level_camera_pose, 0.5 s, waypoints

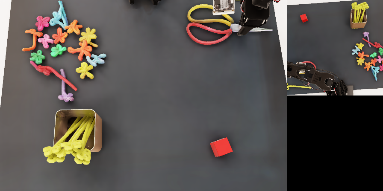R 228 547 294, 1 100 -2, 10 2 99, 16. Camera 561, 0 97 24, 100 0 0
R557637324501600498510502599016

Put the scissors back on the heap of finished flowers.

R557635323501600498511502599000
